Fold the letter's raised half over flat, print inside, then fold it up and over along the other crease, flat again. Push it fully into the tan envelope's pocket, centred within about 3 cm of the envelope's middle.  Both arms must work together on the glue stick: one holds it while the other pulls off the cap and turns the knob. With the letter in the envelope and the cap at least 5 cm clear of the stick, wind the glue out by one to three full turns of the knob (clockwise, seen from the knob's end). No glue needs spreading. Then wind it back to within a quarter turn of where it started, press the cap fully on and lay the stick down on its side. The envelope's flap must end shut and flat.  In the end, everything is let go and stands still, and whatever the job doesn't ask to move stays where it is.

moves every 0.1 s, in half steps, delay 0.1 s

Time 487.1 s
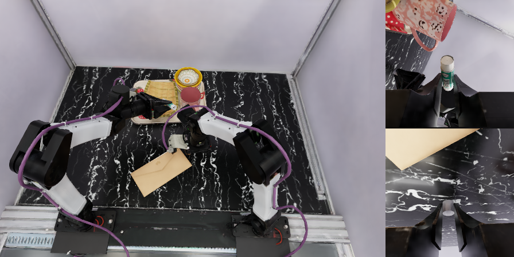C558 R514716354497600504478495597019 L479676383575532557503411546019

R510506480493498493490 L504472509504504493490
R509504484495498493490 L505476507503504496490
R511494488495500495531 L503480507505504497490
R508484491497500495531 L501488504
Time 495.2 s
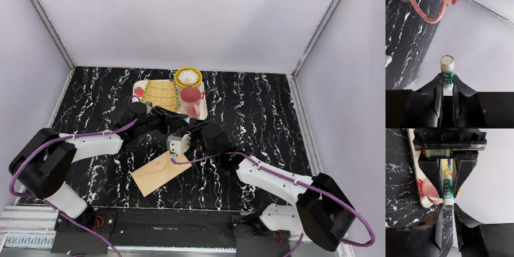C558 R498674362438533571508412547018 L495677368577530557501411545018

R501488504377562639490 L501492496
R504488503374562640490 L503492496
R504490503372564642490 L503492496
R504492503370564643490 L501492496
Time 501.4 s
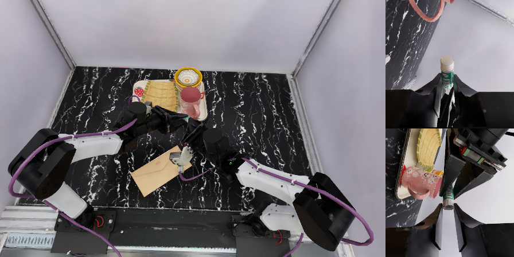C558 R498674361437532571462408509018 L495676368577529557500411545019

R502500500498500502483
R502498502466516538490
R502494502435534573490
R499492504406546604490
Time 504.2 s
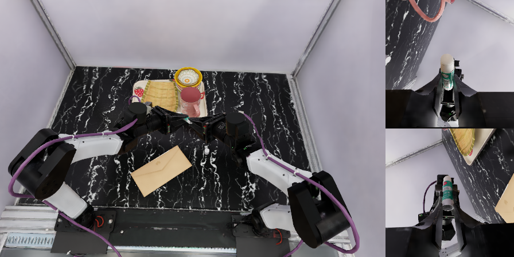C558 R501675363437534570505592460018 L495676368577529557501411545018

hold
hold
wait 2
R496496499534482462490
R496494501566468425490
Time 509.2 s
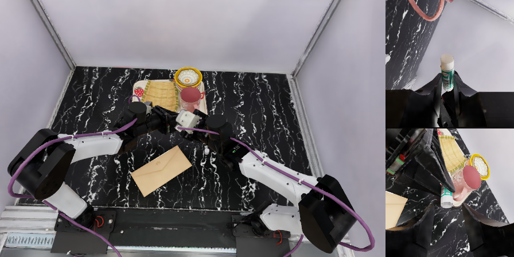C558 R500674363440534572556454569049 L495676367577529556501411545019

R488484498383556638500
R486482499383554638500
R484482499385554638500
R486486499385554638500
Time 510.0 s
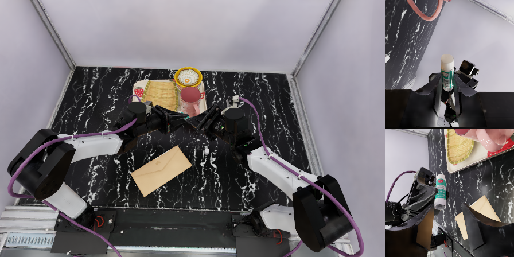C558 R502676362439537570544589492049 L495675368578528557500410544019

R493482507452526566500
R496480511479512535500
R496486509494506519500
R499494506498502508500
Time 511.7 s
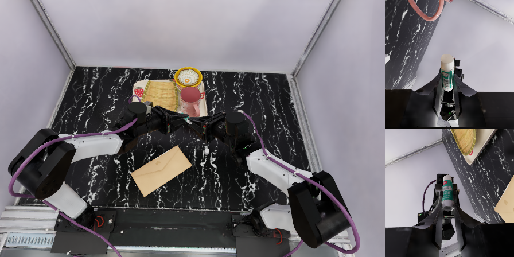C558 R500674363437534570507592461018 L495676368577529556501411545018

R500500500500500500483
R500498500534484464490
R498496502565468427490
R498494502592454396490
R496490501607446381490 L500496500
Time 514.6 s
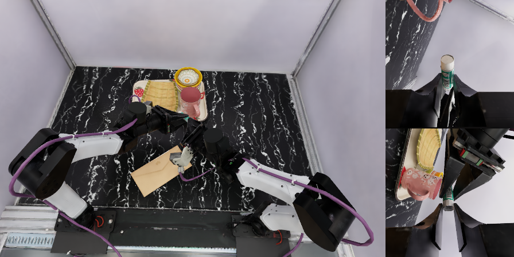C558 R498674361436532570463408508018 L495676368577528557501410544018

R504500503
hold
hold
R500500500498502502531
R500500500498502500531
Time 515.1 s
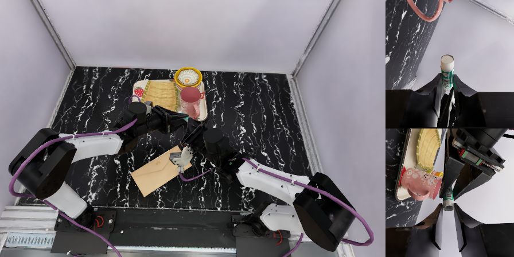C558 R498674361436532570463407509019 L495676368577528557500410544018

R500500500498500500528
R495502497 L498502500503500505490
R491502494498494500500 L498502500505500505490
R489502492498494500500 L500502500505500505490
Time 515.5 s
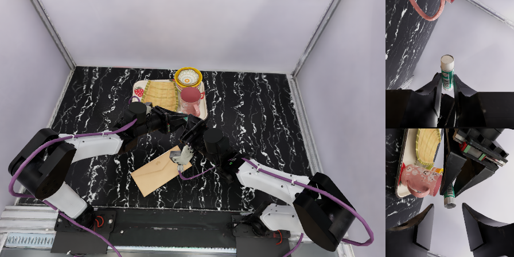C558 R499674362439532573464407510049 L495676368577529556498412547018

R491502494498494500500 L500502500505502505490
R500498490 L498504502505502505490
R507496483 L497502504
R520488469 L476496528
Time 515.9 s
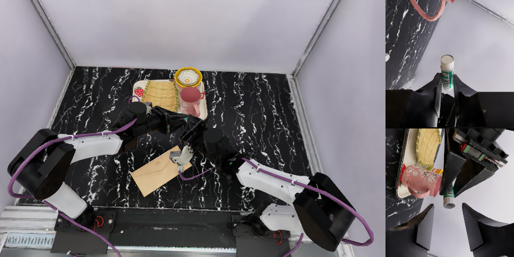C558 R499673361438532572464407510049 L495676367577530556500411546018

R533482458 L455490550
R525520474475504491500 L431482578
R511560498451510480500 L421480588
R505616515415522467500 L445494562517514516490
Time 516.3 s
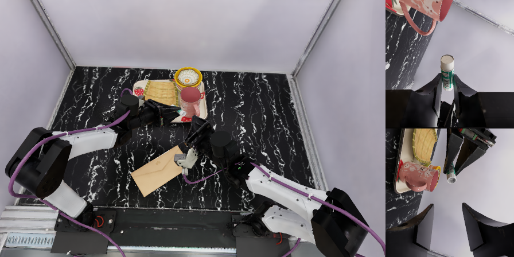C558 R502670357438532571465407511049 L486673376575528560498410544018

R509640518392532460500 L467514532531524531490
R534652494380546456500 L495520497555536552490
R561656471375556451500 L510518480575542566490
R584650437374564445500 L510512480589544575490
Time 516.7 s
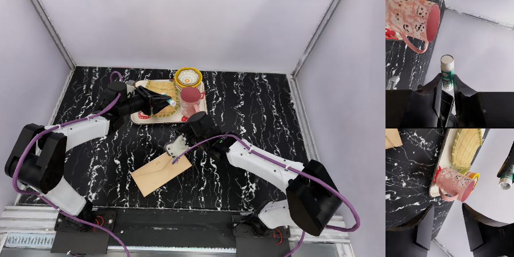C558 R500689364459575552456434561049 L479671383575528560518404523018

R601636414376570439500 L506504481599544577490
R596600409399560445500 L505490485605546578490
R587564411420550453500 L504482489609548579490
R566526425447532467500 L503484496611546579490
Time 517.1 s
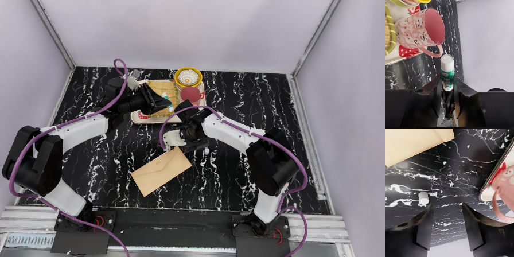C558 R509707358491598515469483594049 L479671381576529559551418474018

R543502449467518481500 L500492502608544581490
R527496467480508488500 L496498507608542581490
R519496475485504493500 L493500513608542581490
R514496482489502494500 L492498519611542579490
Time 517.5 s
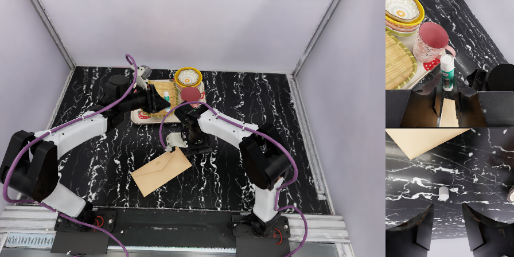C558 R513708353498600506475493597049 L478671381577529557564458436018

R511496486491502496500 L494496521613542579490
R510498490491502496500 L498498522613542579490
R510502492493500496500 L500502520613542579490
R507504495 L501508516613540579490
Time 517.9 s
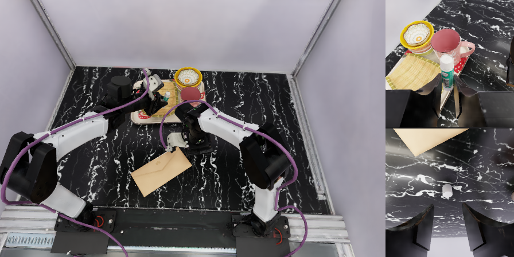C558 R514707352499600503477497597049 L476671385577530556550527418018

R503504495 L503514515611540579490
L506514511606538574490
L510508510602538569490
L511506508576528550490
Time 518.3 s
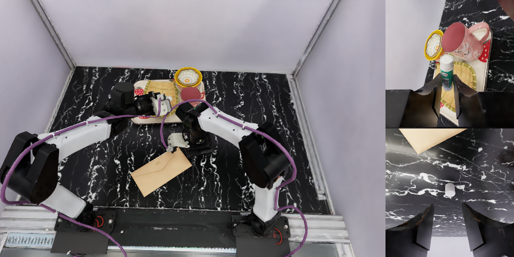C558 R515707351500600501477499597049 L476673386577530556516576437018

L511508504551518532490
L512508502527510518490
L512514500513506509490
L511520498503504505490
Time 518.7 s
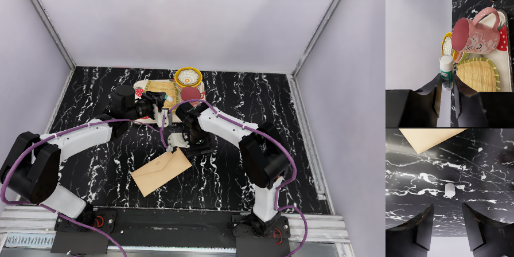C558 R515707351500600501477499597049 L476671387577528558501589454019

L511524496
L509524496
L505524497
L502514498
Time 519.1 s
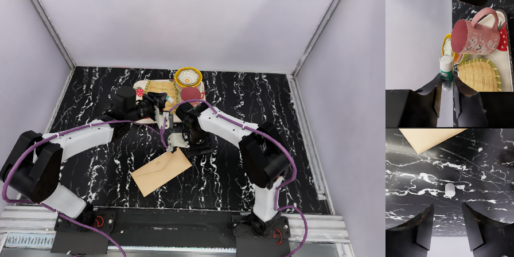C558 R515707351500600501477499597049 L477674387577529557499589455019

hold
hold
hold
hold
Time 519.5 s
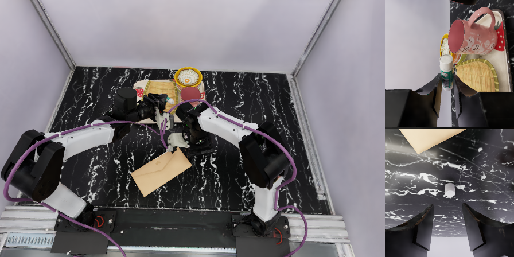C558 R515707351500600501476499597049 L477674387577529557499589455019

hold
R500512502
R500524502
R502542500
R503560496
R503554496
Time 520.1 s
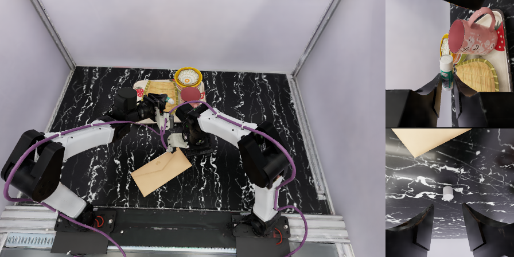C558 R515711352500600502476498597049 L477674387577529557499589455019

R500540500
R497522504
R499510504
R502508498
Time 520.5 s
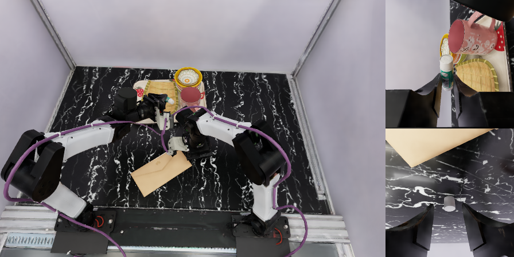C558 R514715352499600502476498597049 L477674387577529557499589455019

R505508497
R505508495
R505508495
R505508495
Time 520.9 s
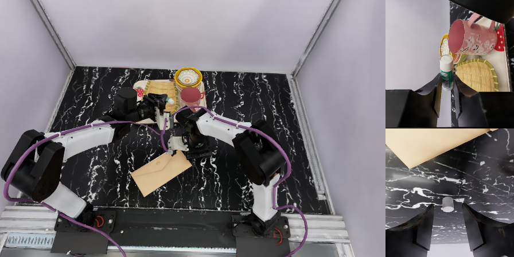C558 R514716352499600502476498597049 L477674387577529557499589455019

R503506495
R503504496500502498460
R500500498500502500460
R500498502500502500464
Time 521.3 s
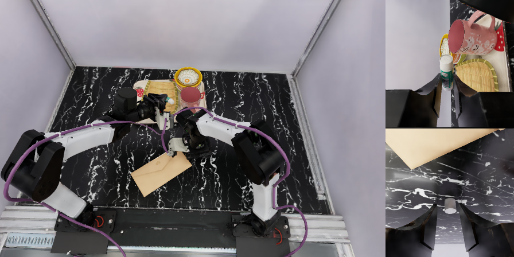C558 R515717351500600501476499597018 L477674387577529557499589455019

R500498502502502500483
R500498502502502500483
R500498502502500500483
R502494502
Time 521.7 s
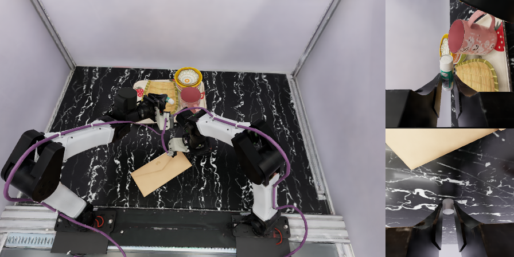C558 R515717352500600501476499597018 L477674387577529557499589455019

R500490500
R500468500500502500490
R500446500502504500490
R497434504508534512490
R491428506516562524490
R482430509520598541490
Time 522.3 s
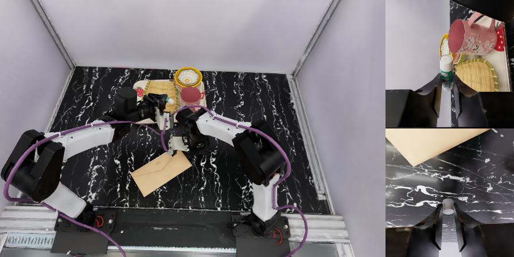C558 R515713351499600502485498599018 L477674387577529557499589455019

R475438511522622555490
R469450512515638566490
R458456518511642576490
R444448526506642585490
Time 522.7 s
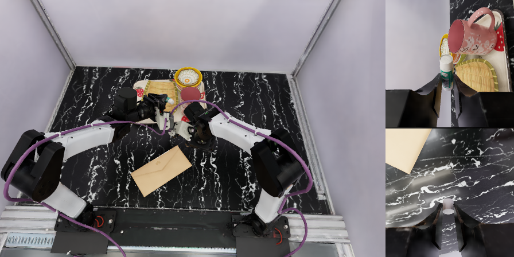C558 R515707351485598514535492593018 L477674387577529556499589455019

R437440532502640592490
R433424540498638602490
R432414544495634609490
R436400546489626616490 L505500493
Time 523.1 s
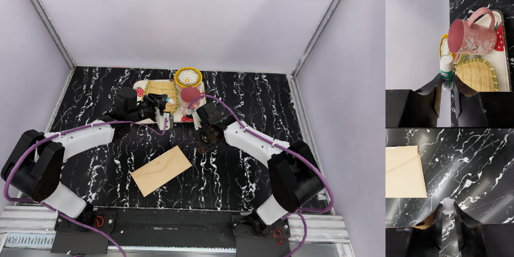C558 R510703351464587534588519544018 L477674387577530556499589455019

R439386551486620622490 L513502486
R447372551483610629490 L534506464
R458362549479604635490 L547510446
R471352541476592640490 L557514430
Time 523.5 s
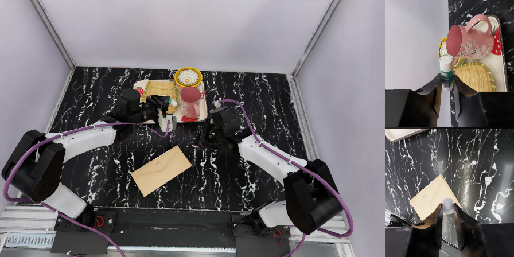C558 R506695353450571549580559495018 L481675384578530555498589454019

R482342537476582644490 L555508427503496496490
R489356533484560621490 L540496445505492493490
R493374527491542598490 L526488462508490491490
R491400523499524565490 L507482487508488491490
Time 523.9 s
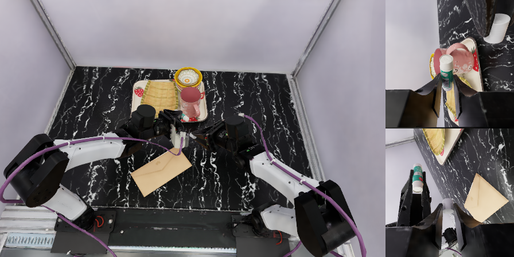C558 R505683356440549564528587460018 L492680371579533551494588452019

R495424517506512542490 L494480501507488493490
R497440514509506524490 L488478508505490493490
R498450510511504516490 L489480506505494493490
R500456508512502513490 L491480504505496493490
